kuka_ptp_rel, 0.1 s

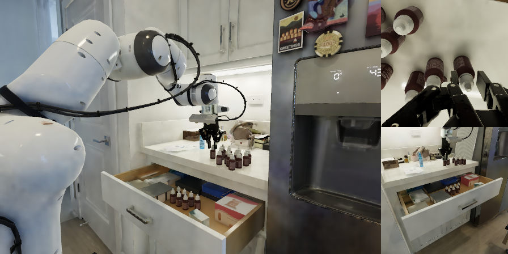R joints -4 40 -6 -74 3 123 2, 771 -117 64, 16 -3 -99, 24 97 1, 29. Camera -183 -369 278, 93 36 -12, 36 -93 0

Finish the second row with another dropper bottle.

GRIP(28.8)
